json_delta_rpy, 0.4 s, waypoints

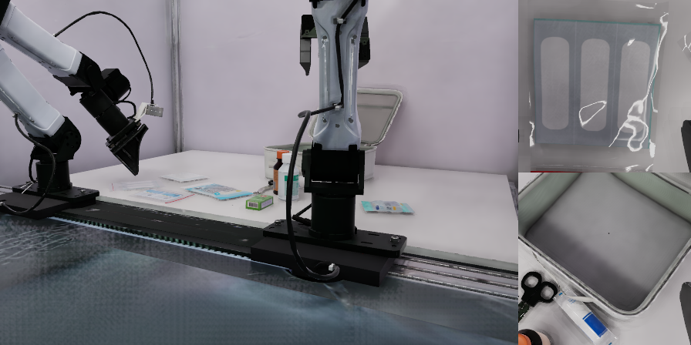R 359 -174 288, 83 44 -33, 47 -88 0, 86. L 193 267 56, 49 -38 -78, -63 -78 -2, 86. Camera -570 -490 237, 87 46 -19, 47 -88 0

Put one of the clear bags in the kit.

{"right": {"position": {"x": -62.8, "y": -12.9, "z": -84.8}, "rotation": {"roll": -6.9, "pitch": 14.6, "yaw": -5.1}}, "left": {"position": {"x": 3.5, "y": 5.7, "z": -25.7}, "rotation": {"roll": -1.3, "pitch": -1.1, "yaw": -2.8}}}
